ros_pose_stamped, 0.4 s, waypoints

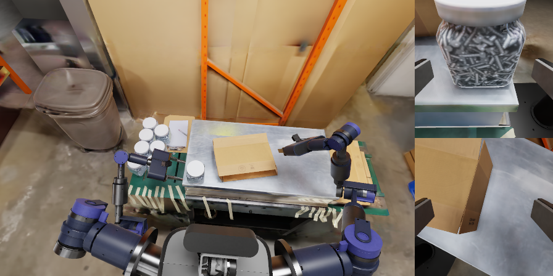R 503 -333 398, 43 22 -87, 46 -89 0, 90. L 403 189 240, 0 -92 -39, -100 0 0, 90. Camera -89 31 1360, 53 3 -85, 9 -100 2
right_pose: {position: {x: 0.5032, y: -0.3331, z: 0.3976}, orientation: {x: -0.941, y: -0.228, z: -0.244, w: 0.058}}
right_gripper: {position: 0.0897}
left_pose: {position: {x: 0.4027, y: 0.1894, z: 0.2398}, orientation: {x: 0.589, y: -0.591, z: 0.390, w: 0.390}}
left_gripper: {position: 0.0900}

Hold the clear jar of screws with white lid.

right_pose: {position: {x: 0.5074, y: -0.3257, z: 0.4003}, orientation: {x: -0.936, y: -0.236, z: -0.252, w: 0.061}}
left_pose: {position: {x: 0.4023, y: 0.1862, z: 0.2339}, orientation: {x: 0.576, y: -0.584, z: 0.405, w: 0.404}}
